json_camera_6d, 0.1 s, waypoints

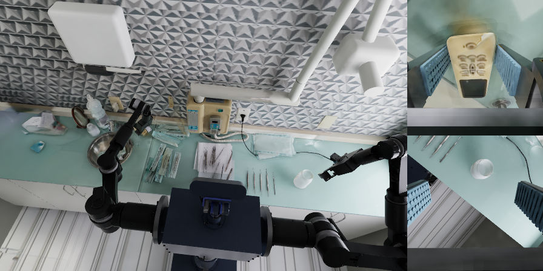R 547 152 994, 1 32 95, 81 -56 18, 84. L -417 -30 1553, -31 32 90, -63 63 -44, 51. Camera 1298, 2 -56 -83
{"right": {"position": [0.547, 0.152, 0.994], "rotation": [-0.591, -0.762, 0.264, 0.806, -0.564, 0.179], "gripper": 0.084}, "left": {"position": [-0.417, -0.030, 1.553], "rotation": [0.710, 0.705, -0.006, -0.633, 0.634, -0.444], "gripper": 0.051}}

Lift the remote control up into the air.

{"right": {"position": [0.547, 0.152, 0.995], "rotation": [-0.592, -0.761, 0.265, 0.806, -0.564, 0.180], "gripper": 0.084}, "left": {"position": [-0.417, -0.030, 1.553], "rotation": [0.702, 0.712, -0.013, -0.644, 0.627, -0.438], "gripper": 0.043}}
